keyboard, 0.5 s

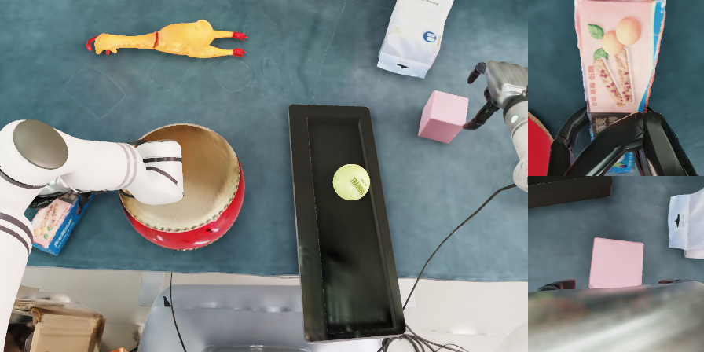R 389 762 536, -47 86 22, 21 -13 97, 89, tips -21 74 136, -30 150 143, -31 76 88, -43 82 70, -59 83 58. L -360 829 373, 9 97 24, -94 0 35, 46, tips 26 89 122, 48 128 140, 41 79 87, 54 83 72, 65 79 56. Camera 863, 0 89 45, 100 0 0

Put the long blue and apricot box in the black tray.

R> z5 L> r34 x12
